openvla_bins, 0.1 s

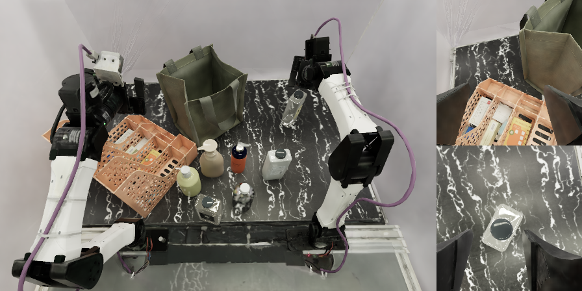R 313 -228 847, 19 -29 94, 97 19 -14, 62. L -257 -155 652, 11 -70 70, 99 17 2, 90. Camera 846, -2 -51 -86

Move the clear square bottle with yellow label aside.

129 131 134 124 125 125 174 128 128 128 128 128 128 255
